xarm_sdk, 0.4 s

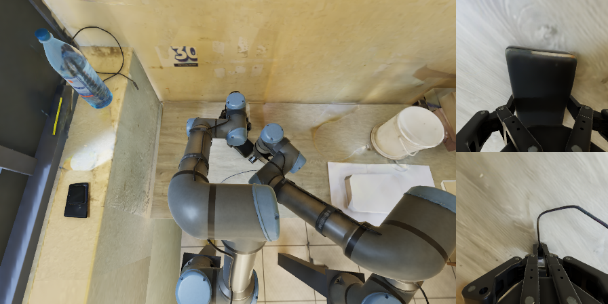R 542 103 15, 2 3 -100, -79 62 0, 10. L 615 193 16, -11 -14 -98, 77 -64 0, 80. Camera 203 238 991, 34 1 -94, 11 -99 3
right.set_servo_cartesian([542.1, 103.1, 14.7, -180.0, 2.1, -128.1])
right.set_gripper_position(101)
left.set_servo_cartesian([614.8, 193.4, 15.9, -179.9, 10.3, 50.6])
left.set_gripper_position(778)

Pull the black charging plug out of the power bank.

right.set_servo_cartesian([540.0, 101.5, 16.8, -180.1, 2.3, -128.1])
right.set_gripper_position(0)
left.set_servo_cartesian([614.7, 193.4, 15.8, -179.9, 10.4, 50.6])
left.set_gripper_position(391)
